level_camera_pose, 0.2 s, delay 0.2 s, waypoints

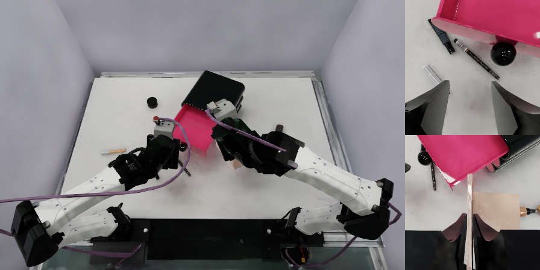R 52 661 367, -34 62 71, 87 -8 49, 5. L -132 792 396, 17 64 75, 98 -3 -19, 54. Camera 959, -1 86 51, 100 2 0
R513665342466562571587492549005 L467698349517564575598497481054

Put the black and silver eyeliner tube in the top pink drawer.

R501657346449563559569489571000 L458703348497572569600496508054
